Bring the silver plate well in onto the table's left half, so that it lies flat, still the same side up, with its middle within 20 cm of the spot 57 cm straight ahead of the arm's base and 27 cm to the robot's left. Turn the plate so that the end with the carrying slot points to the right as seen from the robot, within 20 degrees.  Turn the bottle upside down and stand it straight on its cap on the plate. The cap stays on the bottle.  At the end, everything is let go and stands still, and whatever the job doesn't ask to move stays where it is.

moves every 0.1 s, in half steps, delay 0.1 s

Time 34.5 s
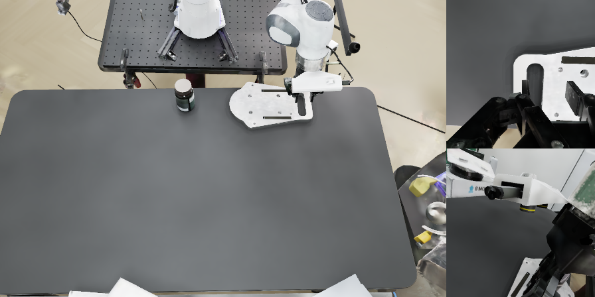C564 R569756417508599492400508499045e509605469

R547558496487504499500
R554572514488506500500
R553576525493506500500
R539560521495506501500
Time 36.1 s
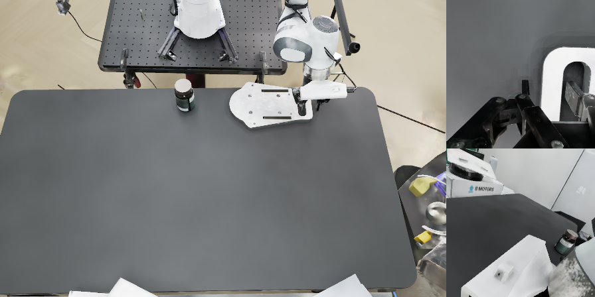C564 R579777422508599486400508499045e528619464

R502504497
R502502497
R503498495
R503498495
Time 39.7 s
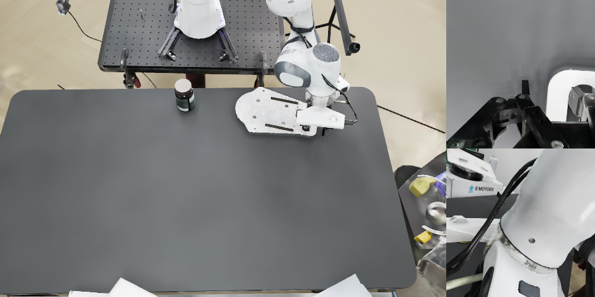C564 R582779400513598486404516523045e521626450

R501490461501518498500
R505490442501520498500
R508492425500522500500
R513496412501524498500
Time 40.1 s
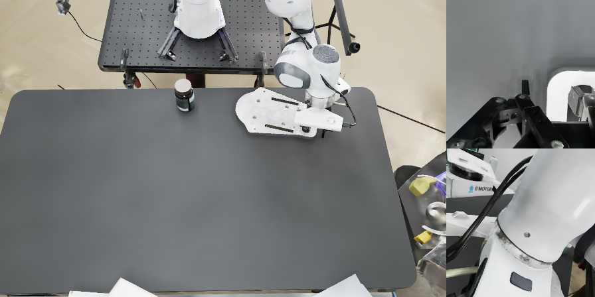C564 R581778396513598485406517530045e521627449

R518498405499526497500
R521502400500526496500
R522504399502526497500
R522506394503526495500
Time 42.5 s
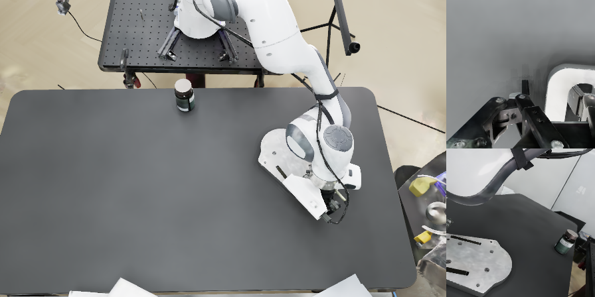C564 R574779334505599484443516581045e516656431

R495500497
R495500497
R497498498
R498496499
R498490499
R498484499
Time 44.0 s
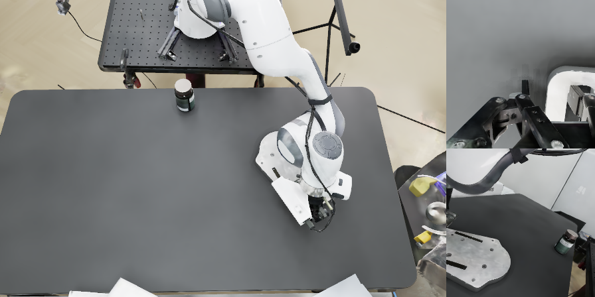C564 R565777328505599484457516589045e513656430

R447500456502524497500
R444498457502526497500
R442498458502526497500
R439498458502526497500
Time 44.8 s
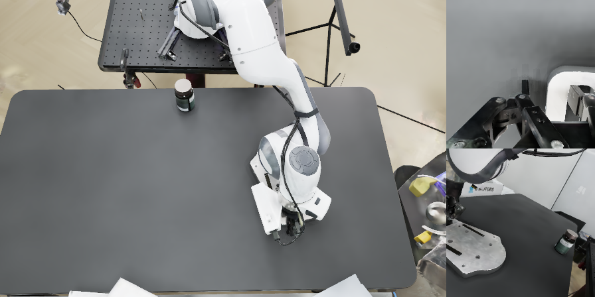C564 R548777319503599485481516597045e507659427

R432498477504528500500
R430500484505526499500
R428498487507528500500
R428498491507528500500
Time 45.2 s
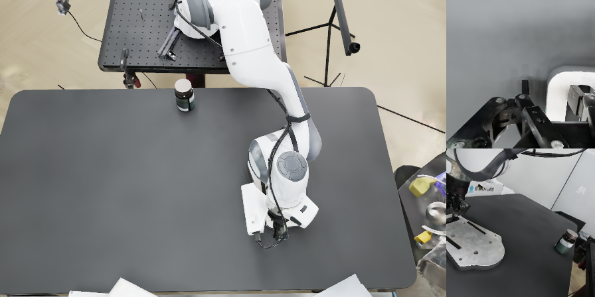C564 R539777317501599486494514599046e505659426

R427498498507528500500
R426498502507528500500
R427498509508528498500
R427496516508528498500
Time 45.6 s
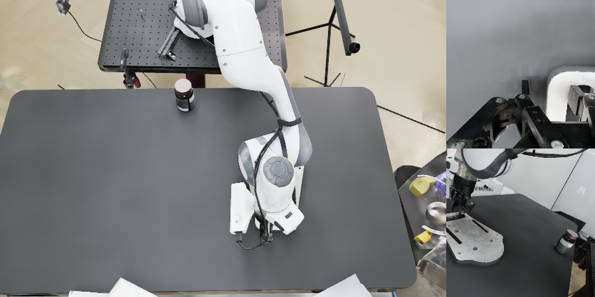C564 R530778315499599488508512599045e502659426

R424494524510528499500
R424492533510528499500
R427490540510528499500
R429490548510528499500
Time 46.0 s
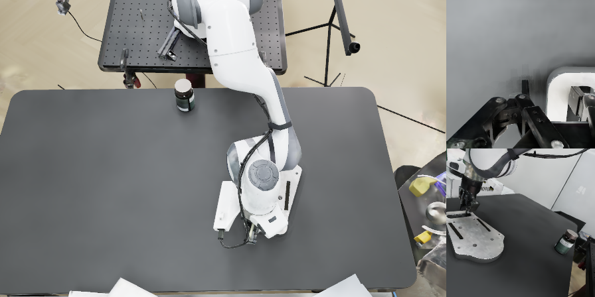C564 R521778316498599490522510597045e499658425

R433488553510528499500
R435488557510528499500
R440488560509528496500
R443488564509528496500
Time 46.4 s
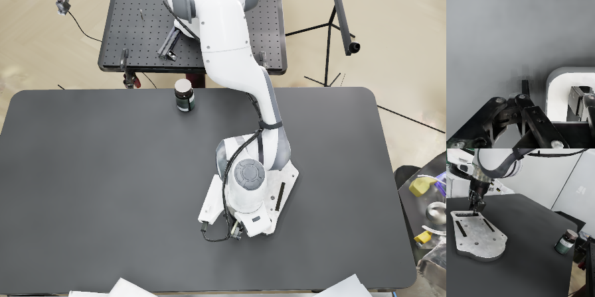C564 R513779320497600494534507594045e497654426

R445488567508528495500
R448488571508528495500
R450488575508528495500
R454490580508528495500
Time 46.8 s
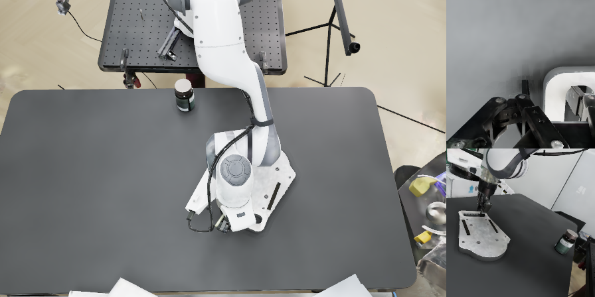C564 R506779325498600496547504588045e495649427

R456490581508528495500
R461488584507528497500
R463488585507528497500
R466486587505528496500
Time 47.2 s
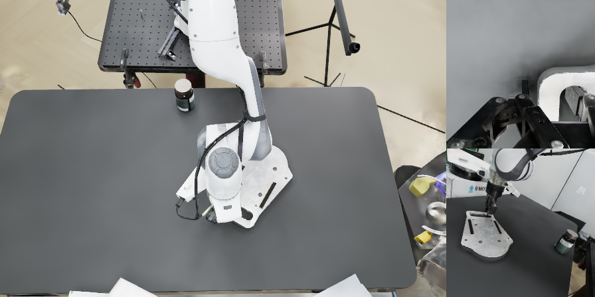C564 R501779332499600499558502581045e493644429

R468486591504528498500
R472486593504528498500
R476486598504528498500
R482486599504528498500
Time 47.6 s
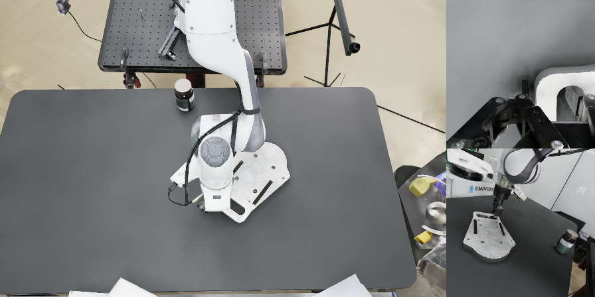C564 R496779340499600499569502573045e493638431

R487486599504528498500
R491486600504528498500
R494486602504528498500
R499486602504528498500
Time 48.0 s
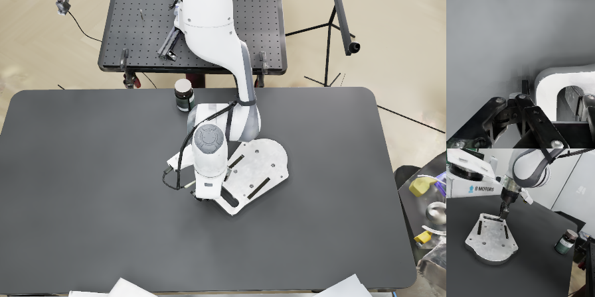C564 R493779348499600499578501563045e492633434

R502486604504528498500
R505486604504528498500
R508484603504528498500
R511484602504528498500
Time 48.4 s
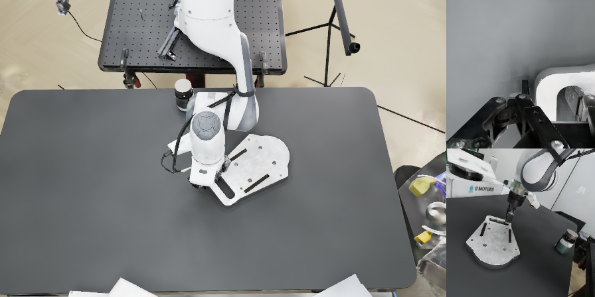C564 R492779358499600499586501552045e493629437

R513484602504528498500
R516484601503526499500
R517484599503526499500
R520482599503526499500
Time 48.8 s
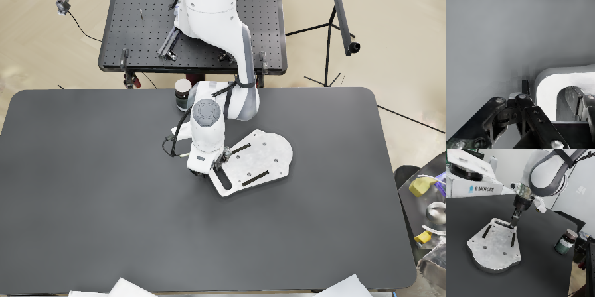C564 R493779367499600499592501540045e494625440

R523482598504528498500
R525482597502528497500
R526482595501528498500
R527484594501528498500
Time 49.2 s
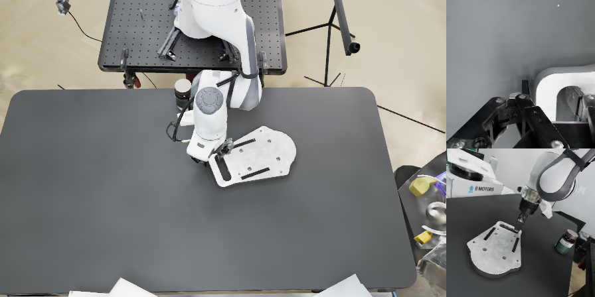C564 R494779376499600500596501527045e496622443

R529482595503526499500
R530482589503526499500
R529482583501522498500
R526482569501518498500
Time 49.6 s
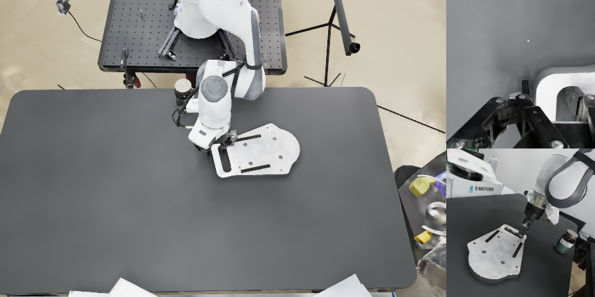C564 R497779384499600500599501515045e499619445

R523482563501516498500
R521484557502514497500
R520486552502512497500
R521486550502510497500
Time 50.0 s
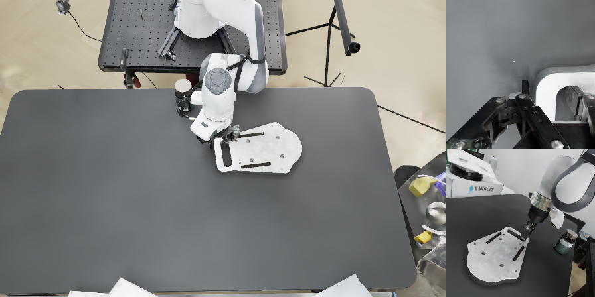C564 R499779389499600500600501508045e500618447

R519488546501508498500
R520490547501508498500
R522492548501508498500
R520492545502506497500
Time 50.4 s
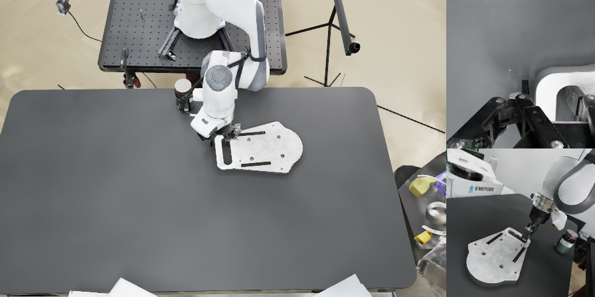C564 R499779391499600499600501504045e500617448

R517492541
R518490536
R515490533
R515490533
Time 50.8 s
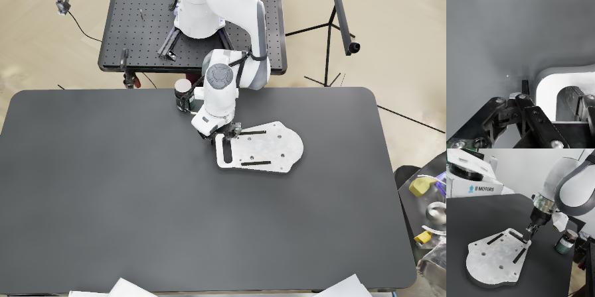C564 R500779392499600499600501503045e501617448

R515490533
R513490529
R509490520
R502490508
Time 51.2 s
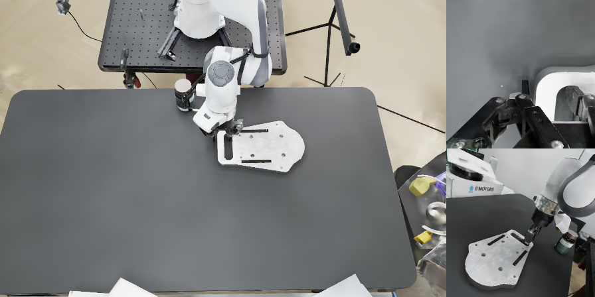C564 R502779396500600501600500502045e501616449

R498492499
R496496495
R496500495
R496502495
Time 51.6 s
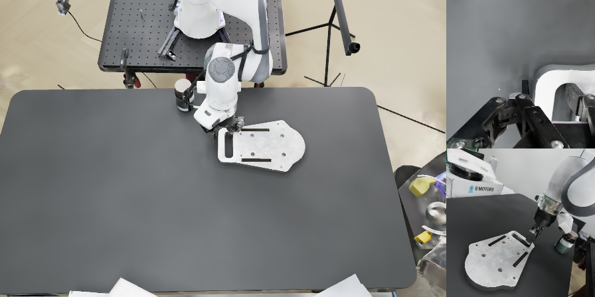C564 R502777396500600500600499502045e500615451

R496504495
R496504495
R496504495
R496504495
R496504495
R496504495
R496504495
R496504495
R499504495
R500504496
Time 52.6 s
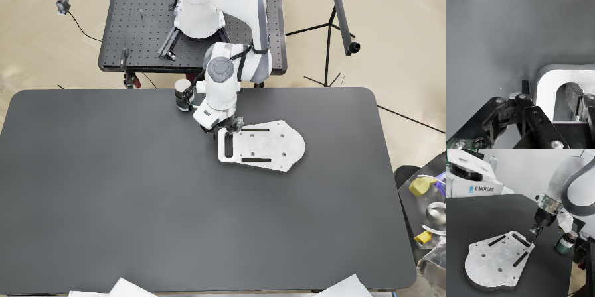C564 R502777396500600500600500502045e500615450

R500504496
hold
hold
hold
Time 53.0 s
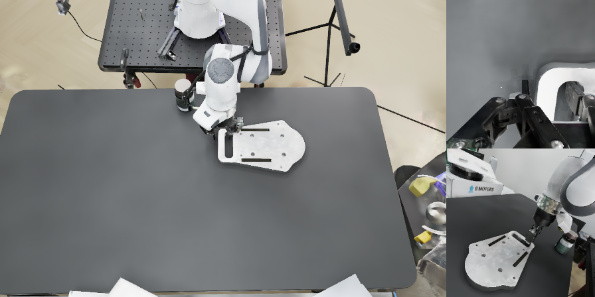C564 R502778396500600500600500503045e500615450

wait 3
R501492503
R501486503
R501470503
R501456503502498501500
R498436511509490501506
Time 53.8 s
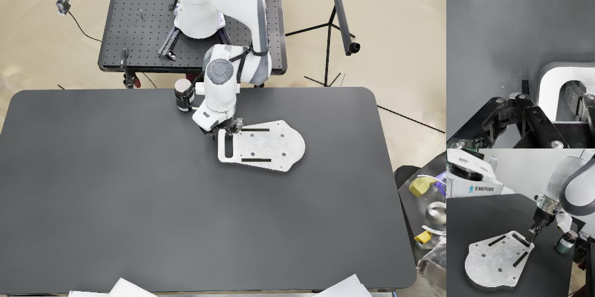C564 R501777395500600501600500502045e500614451

R499420518515484502506
R491412530526472504539
R485408540534464506534
R478414548542456512535
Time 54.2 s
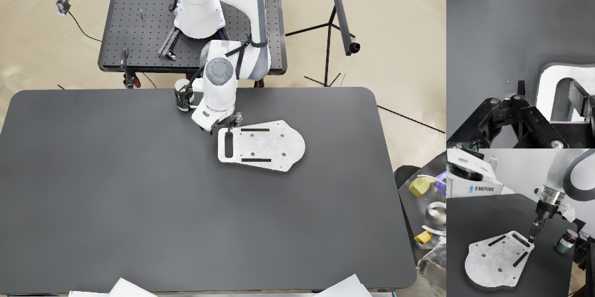C564 R500768398499599513599500513063e499610457

R473420552546450514526
R470432550547448519516
R467442548548446522507
R466454545547444526500
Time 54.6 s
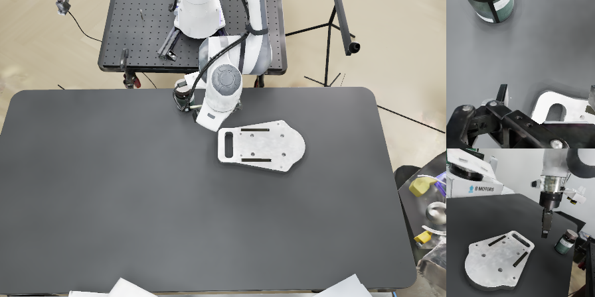C564 R496757406487592536593499537089e498606461

R462462543545444530500
R463476538542444535500
R462486536540444538500
R463496534538442542500
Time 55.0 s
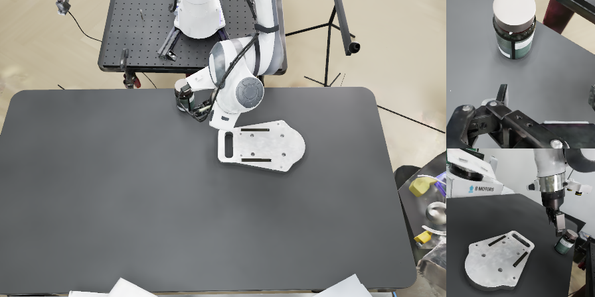C564 R491751414464579550580498560089e502608460

R461502533537442543500
R465506528532446543500
R469508521527450540500
R475508511518460532500
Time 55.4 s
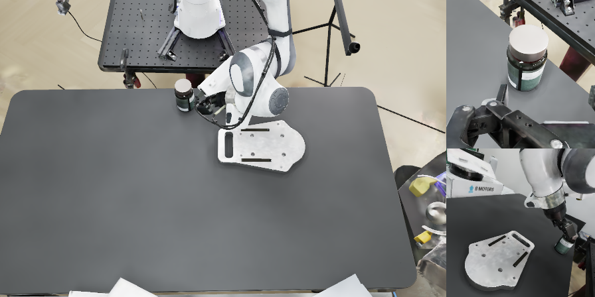C564 R486751421438560551562498579089e510613457

R480506502512468526500
R487502494506480518500
R491498488500488512500
R495496485498492508500
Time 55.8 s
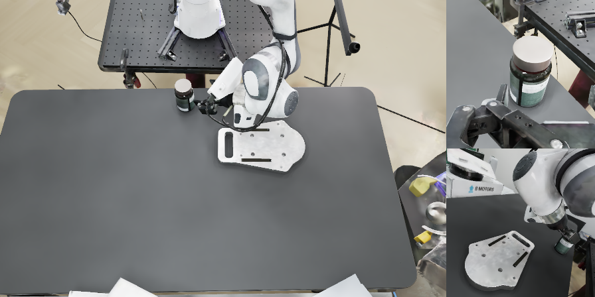C564 R484752424428551547553497584089e515617455

R495494485496492507500
R497496486495492504500
R496496488495492504500
R499498490495494504500
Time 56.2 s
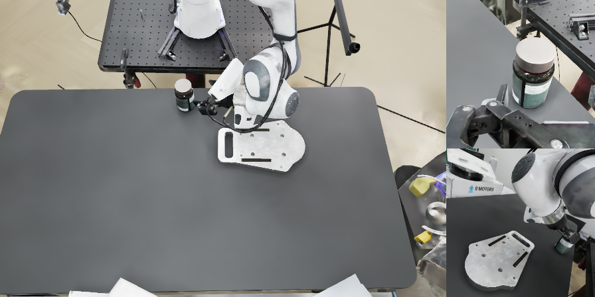C564 R484752422427550546552497586089e515617455

R501500494496496502500
hold
hold
hold
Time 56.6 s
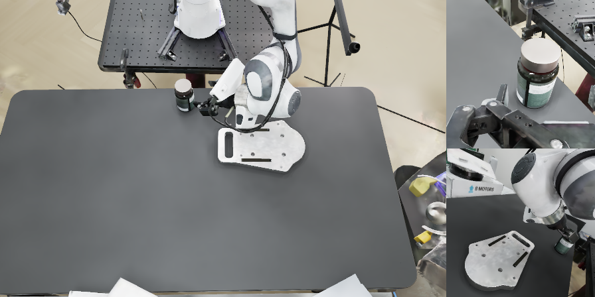C564 R484752421425550544550499587089e515617455

hold
hold
hold
R492508505
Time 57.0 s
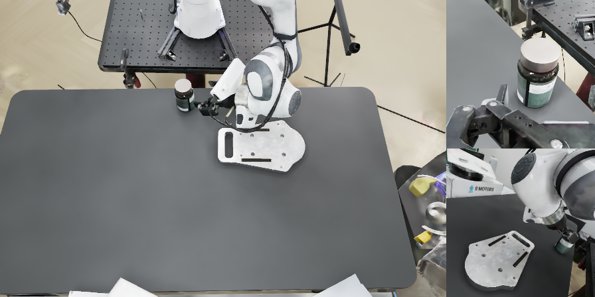C564 R484752421425549544550500587089e515618455

R486514508
R468530518
R454544526498502499500
R441556532
R438558533
R446550528
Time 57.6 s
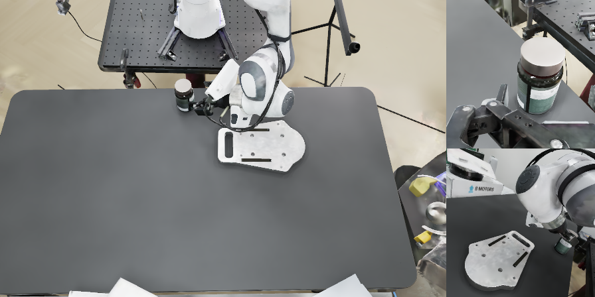C564 R478757425425549544550500586089e515619453

R455542524
R464536520
R469530516
R473526514
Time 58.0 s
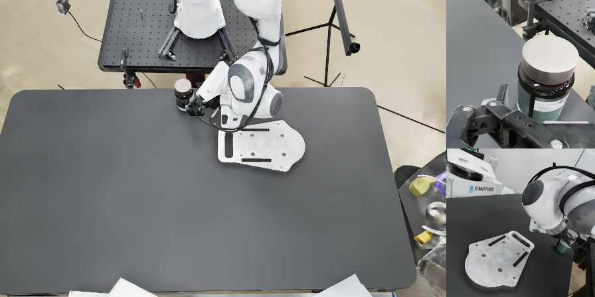C564 R472762428425549544550500586089e515621451

R477520512498500499500
R479518511
R479518511
R479518511
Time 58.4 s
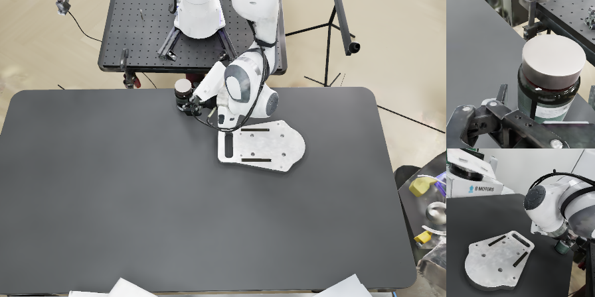C564 R470764429424549543550501587089e515622450

R480516509
R483514508
R483514508
R487512506498502496490
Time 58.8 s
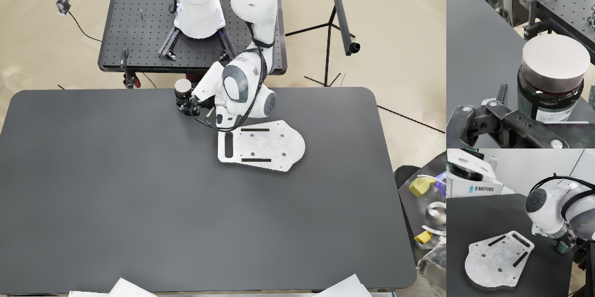C564 R469765430424548543550501587089e515623449

R487510506498502496490
R490508505498502496492
R491508504
R491506504
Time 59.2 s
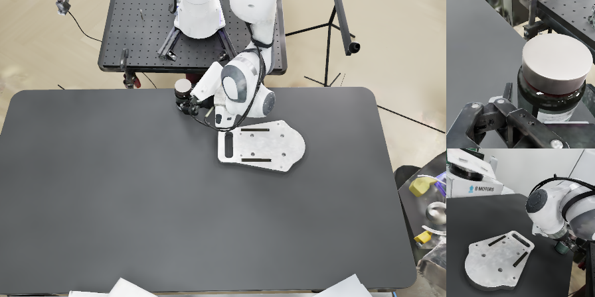C564 R468766430424549543550501587079e515623449

R491506504
R491504504
R493502503
hold
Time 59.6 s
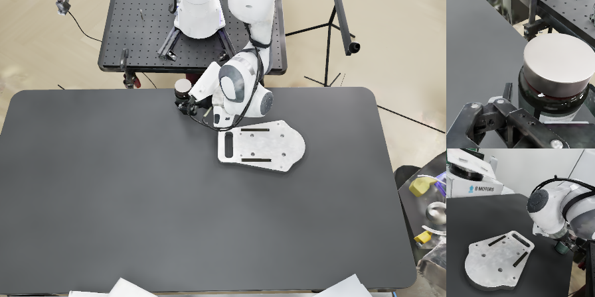C564 R467767431425550544551501586079e514623449

hold
R503498499500500500460
R503498499500500500460
R503498499500500500460
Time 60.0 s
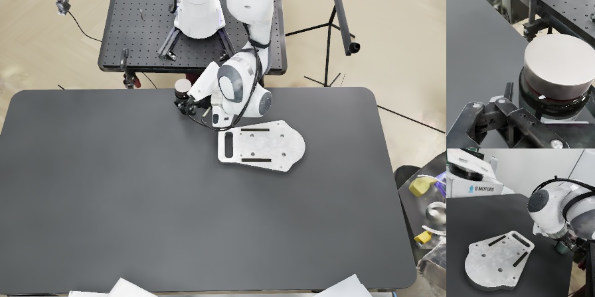C564 R467767431425550544551501586066e514623449

R503498499500500500460
R503498499500500500460
R503498499500500500460
R503498499500500500460
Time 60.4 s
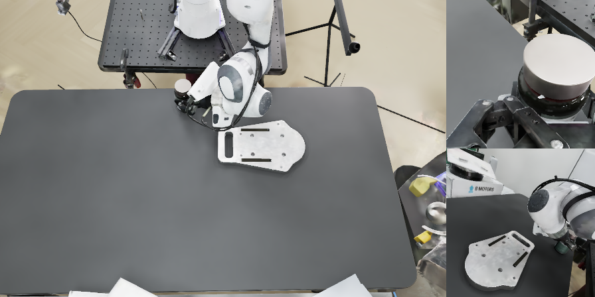C564 R467767431425550544551501586065e514622449

R503498499
R503498499
R503498499
R503498499
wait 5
R500492500499500497490
R500484500499498495490
R501476491493494484490
R499468486487490476490
R496468476484486465490
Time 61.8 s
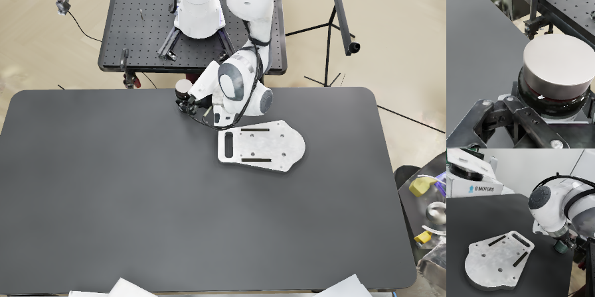C564 R468766429427555540549502587065e511619451

R493466470482484456490
R492470467481482451490
R491474464480480448490
R493478458483480447490
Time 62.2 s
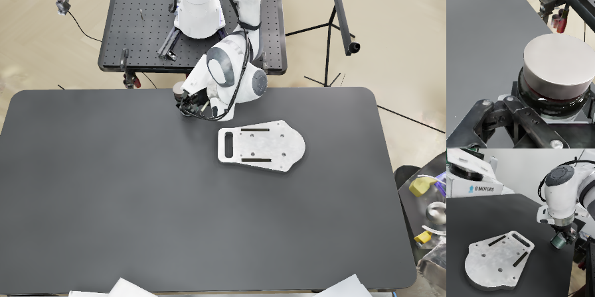C564 R469763422437573528543503590065e503610458

R495484450483480447490
R497488440483478447490
R495494431484478448490
R495496427484478448490
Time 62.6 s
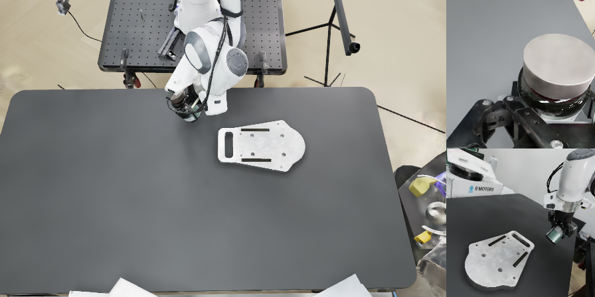C564 R469762413456589515535501594065e493604463

R496500425484478448490
R501504426485478447490
R502506427487478448490
R500512430487478448490
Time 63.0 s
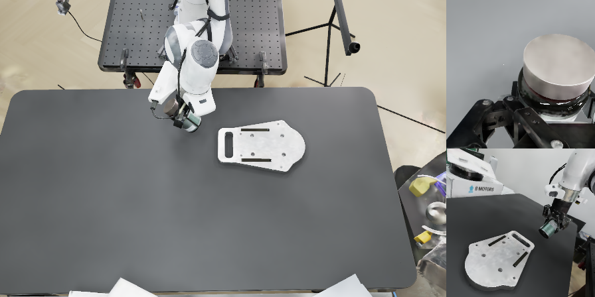C564 R470762403481598506527500596065e485603464

R499516429488478451490
R496522425488478451490
R497528423488478451490
R499534429489480449490
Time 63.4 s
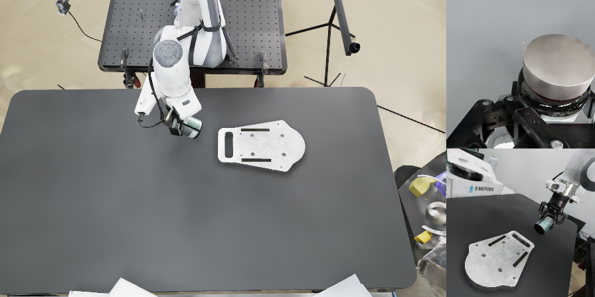C564 R470762395505600500518499598065e474605462

R502538438489482449490
R507538450493482449490
R512538458493482449490
R513538463494484452490
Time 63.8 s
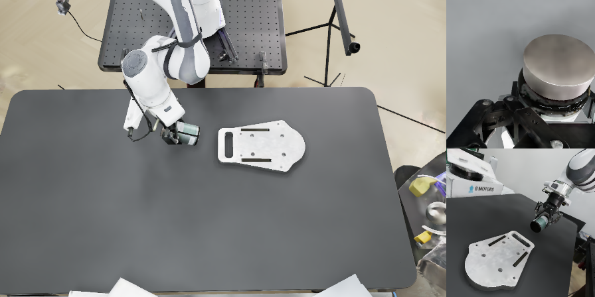C564 R469766390527596498509499600065e460610459

R515538467495486455490
R515538472496488460490
R514538473495492466490
R513536475495494474490
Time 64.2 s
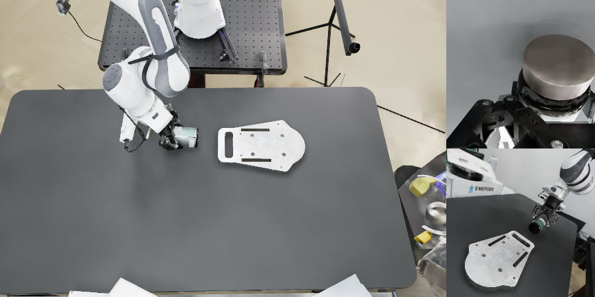C564 R470770389542591500503499600065e449617457

R513532478495496481490
R512526479497498486490
R511518481497500489490
R510512483496500491524
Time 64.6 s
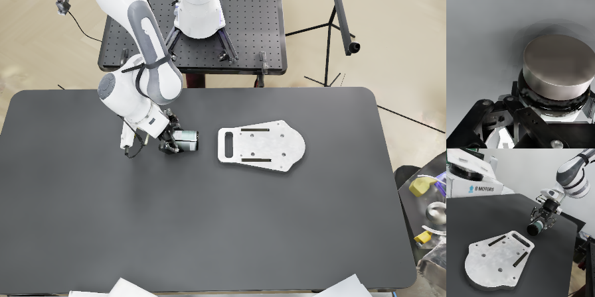C564 R470774388547588500502499600065e444621455

R508508484498500492524
R507506485497500493524
R506506487497500493518
R506506490498500492508
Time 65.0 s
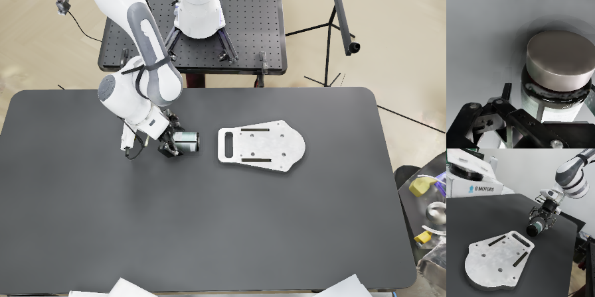C564 R471774387547588499502500600089e444622455

R507508492498500492500
R504508493499500495500
R502508497
R501504498
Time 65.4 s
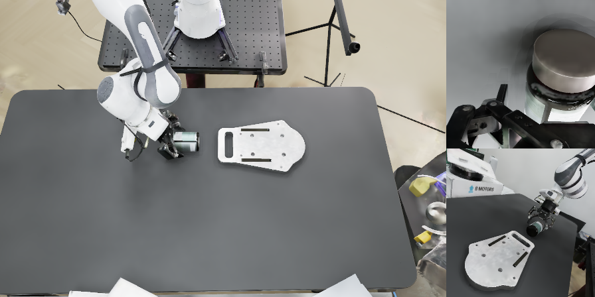C564 R471775386550587499502501600089e443623454

hold
hold
R499496502
R501496503500500507500
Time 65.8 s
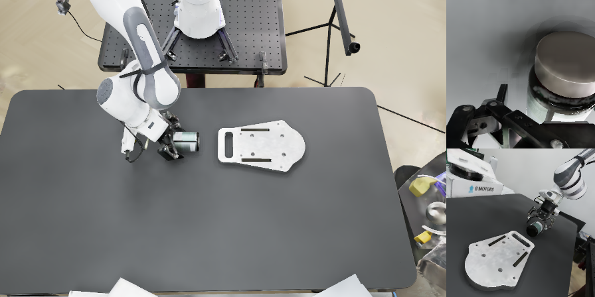C564 R471775385550587498502501600089e443624454

R500496504500500512500
R498496503501500526500
R498496503501500540500
R496494507502500555500
R497490510502500562500
